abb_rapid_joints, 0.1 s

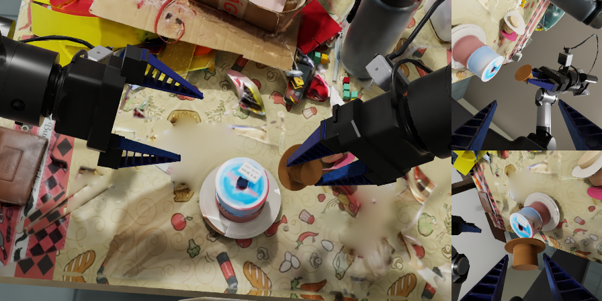R joints -45 -53 30 -94 -104 79 -46, 344 -83 164, -9 70 -71, -21 -71 -67, 53. L joints -37 40 -14 -71 117 86 51, 380 70 197, -7 -95 -30, 56 -28 78, 93. Camera 136 5 835, 32 2 -95, 6 -100 0
T_ROB_R: MoveAbsJ [-45.2,-53.1,30.0,-94.3,-104.0,79.2,-46.4], vmax, fine, tool0;
T_ROB_R: g_MoveTo 52.6;
T_ROB_L: MoveAbsJ [-37.1,39.8,-13.6,-71.1,116.7,86.2,51.0], vmax, fine, tool0;
T_ROB_L: g_MoveTo 92.9;

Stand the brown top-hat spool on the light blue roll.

T_ROB_R: MoveAbsJ [-39.4,-49.6,26.5,-100.5,-101.5,70.0,-60.0], vmax, fine, tool0;
T_ROB_R: g_MoveTo 20.1;
T_ROB_L: MoveAbsJ [-37.0,38.7,-13.7,-71.4,116.4,85.2,51.3], vmax, fine, tool0;
T_ROB_L: g_MoveTo 92.4;
